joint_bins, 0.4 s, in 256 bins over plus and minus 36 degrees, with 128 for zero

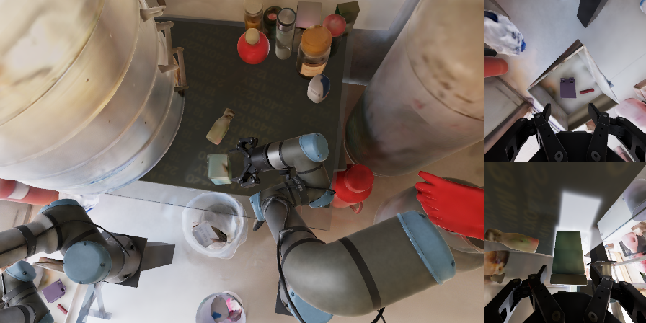R joints -59 -102 -140 -4 137 120, 346 -33 634, -14 76 -64, -98 -19 0, 88. L joints -311 -123 -145 5 89 -179, -192 654 397, -6 6 -100, -66 -75 0, 79. Camera 139 -179 1681, 21 11 -97, 15 -99 -8

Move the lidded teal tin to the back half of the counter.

136 117 127 148 125 138 255 128 128 128 128 128 128 232
